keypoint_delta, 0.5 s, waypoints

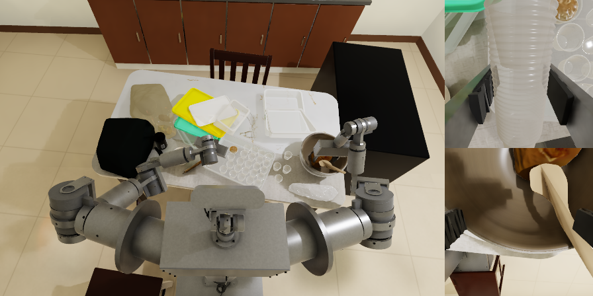R 558 1211 607, 0 100 0, 100 0 -1, 96. L -12 1257 668, 11 95 29, 93 1 -38, 40. Camera 1382, 2 87 48, 100 -2 0

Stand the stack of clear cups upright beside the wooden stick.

L427499412532429606541429599
